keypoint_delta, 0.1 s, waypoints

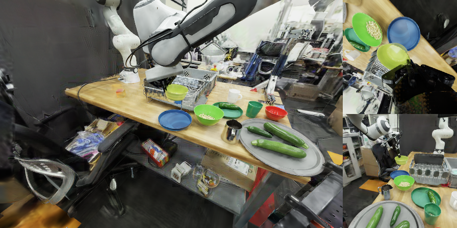R -27 249 612, 14 91 38, -97 21 -15, 4. Camera 436, 1 54 84, 100 -2 0

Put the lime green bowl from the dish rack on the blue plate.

R498570474501499502510499501
